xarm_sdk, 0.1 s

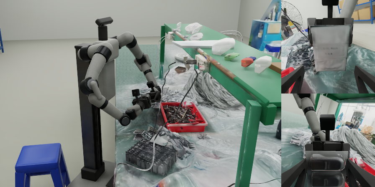R 298 -47 166, -3 99 16, 95 -2 30, 58. L 312 -4 131, -2 -100 0, -95 2 -30, 75. Camera 900 -1702 840, -34 88 -34, 93 36 0
right.set_servo_cartesian([298.3, -47.3, 166.3, 61.7, -70.1, -151.4])
right.set_gripper_position(545)
left.set_servo_cartesian([312.3, -4.0, 131.2, -90.0, -72.4, 179.0])
left.set_gripper_position(709)

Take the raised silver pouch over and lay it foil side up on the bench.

right.set_servo_cartesian([298.5, -47.4, 166.5, 61.8, -70.1, -151.5])
right.set_gripper_position(502)
left.set_servo_cartesian([311.5, -19.9, 133.3, -95.0, -73.5, 184.1])
left.set_gripper_position(721)
